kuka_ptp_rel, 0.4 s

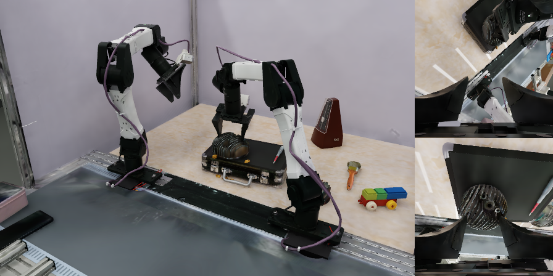R joints 57 119 108 -69 13 46, 239 41 129, 26 3 -96, 15 -99 1, 83. L joints 11 73 81 -91 41 38, 196 250 257, 22 -63 -75, -54 -72 44, 84. Camera -836 -459 670, 79 44 -42, 49 -87 0

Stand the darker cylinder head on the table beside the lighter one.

R: PTP_REL {A1 0.00, A2 -0.18, A3 0.01, A4 -0.05, A5 -0.04, A6 0.00}
R: GRIP(83.0)
L: GRIP(84.2)
